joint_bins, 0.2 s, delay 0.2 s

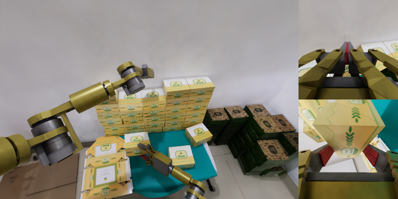R joints -100 96 -138 67 -14 13 -75, 444 56 174, 58 79 -20, -30 -3 -95, 66. L joints -144 -110 149 -50 -1 57 -64, 766 -4 459, 74 -26 -62, -15 -96 23, 0. Torso joints 17. Base. Camera 62 -2 953, 71 1 -70, 1 -100 0

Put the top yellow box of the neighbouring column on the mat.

128 127 127 129 132 128 123 198 128 128 128 128 128 128 128 0 128 128 128 128
